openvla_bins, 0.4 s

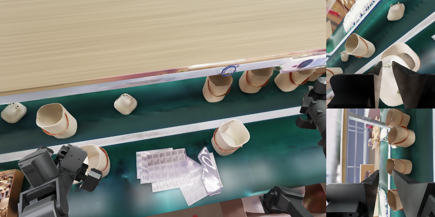R 490 -56 630, 22 -65 73, 9 76 64, 25. L -284 159 596, -19 -21 96, 82 50 28, 15. Camera 822, 0 -47 -88

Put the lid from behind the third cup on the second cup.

128 128 128 128 128 128 74 147 106 147 130 131 131 0
